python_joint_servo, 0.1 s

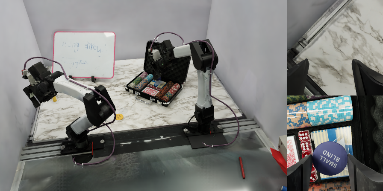R joints 17 103 71 -20 -16 -19, 410 -148 83, 49 43 -76, 64 -77 -2, 48. L joints 46 46 44 -39 1 0, 167 478 169, 52 54 -66, 72 -70 -1, 61. Camera -797 143 928, 77 -13 -63, -17 -99 0
right.servo_j([0.290, 1.793, 1.235, -0.357, -0.274, -0.331])
right.gripper.move(0.048)
left.servo_j([0.802, 0.797, 0.768, -0.679, 0.014, 0.001])
left.gripper.move(0.061)

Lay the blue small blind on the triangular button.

right.servo_j([0.281, 1.811, 1.191, -0.285, -0.244, -0.311])
right.gripper.move(0.043)
left.gripper.move(0.062)
